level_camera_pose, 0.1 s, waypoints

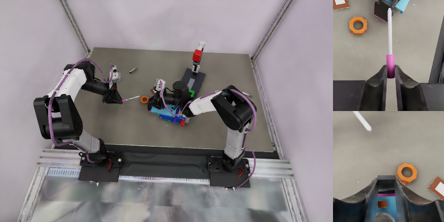R -72 769 488, -94 24 25, 26 0 97, 26. L -213 716 459, 80 60 7, 24 -20 -95, 13. Camera 869, 1 87 49, 100 -2 0
R482692372406524525526500597026 L447679365580560507524480405013

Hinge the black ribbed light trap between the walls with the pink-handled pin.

R483695372406525525526502597012 L447679365579560507524480405000
